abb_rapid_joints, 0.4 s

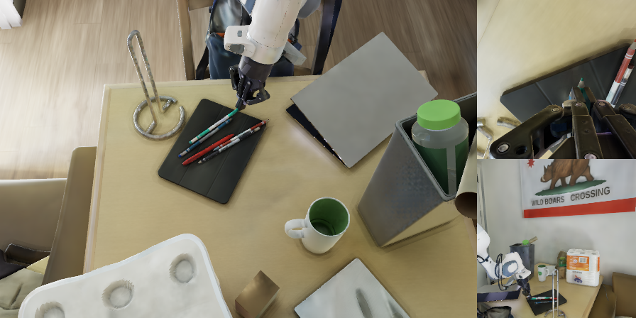R joints 26 39 -22 -113 -8 160 60, 659 33 60, 23 -23 -95, 69 73 -1, 6. Camera 1281 112 974, -45 -6 -89, -14 99 0
MoveAbsJ [26.5,38.7,-21.6,-112.6,-8.2,160.5,59.6], vmax, fine, tool0;
g_MoveTo 5.8;

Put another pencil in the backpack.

MoveAbsJ [33.6,21.6,-25.1,-123.2,-6.7,142.7,69.6], vmax, fine, tool0;
g_MoveTo 0.1;
